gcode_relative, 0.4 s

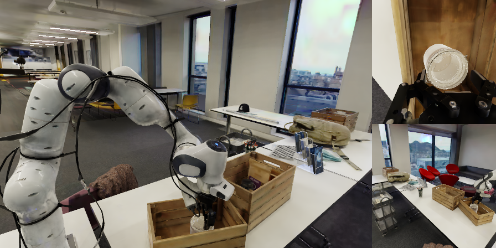R 504 -204 127, 5 18 -98, 35 92 19, 88. Camera 22 -729 705, 57 78 -26, 81 -59 3

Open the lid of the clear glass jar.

G91 G1 X0.7 Y3.4 Z-5.6 A0.3 B0.2 C0.0 S87.7
